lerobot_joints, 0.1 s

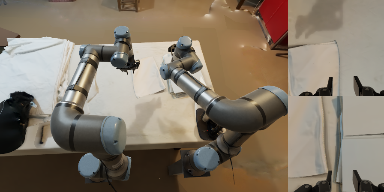R joints -67 -101 -102 -58 87 15, 593 -211 194, 16 1 -99, 12 -99 1, 37. L joints -97 -99 -90 -81 87 166, 535 86 270, 0 -6 -100, -12 99 -6, 36. Camera -87 34 1096, 47 -3 -88, -5 -100 1
{"right_j1.pos": -67.5, "right_j2.pos": -100.6, "right_j3.pos": -102.1, "right_j4.pos": -58.3, "right_j5.pos": 87.1, "right_j6.pos": 15.1, "right_grip.pos": 42, "left_j1.pos": -97.1, "left_j2.pos": -98.9, "left_j3.pos": -89.6, "left_j4.pos": -80.6, "left_j5.pos": 86.9, "left_j6.pos": 165.9, "left_grip.pos": 41}

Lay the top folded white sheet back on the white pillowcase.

{"right_j1.pos": -67.1, "right_j2.pos": -118.1, "right_j3.pos": -86.3, "right_j4.pos": -63.2, "right_j5.pos": 89.3, "right_j6.pos": 14.2, "right_grip.pos": 41, "left_j1.pos": -87.3, "left_j2.pos": -87.0, "left_j3.pos": -96.9, "left_j4.pos": -86.0, "left_j5.pos": 88.8, "left_j6.pos": 175.7, "left_grip.pos": 41}
